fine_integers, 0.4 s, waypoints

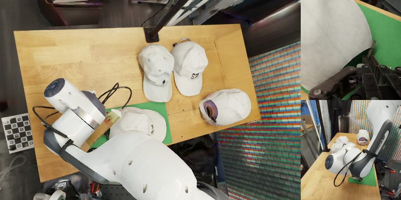R 381 145 27, -30 -60 -75, -81 57 -13, 4. Camera 383 292 886, 19 -35 -92, 15 -91 38
38109,14523,2705,11026,-22462,5805,408

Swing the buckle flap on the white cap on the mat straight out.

37889,14947,2510,12676,-22130,5756,0
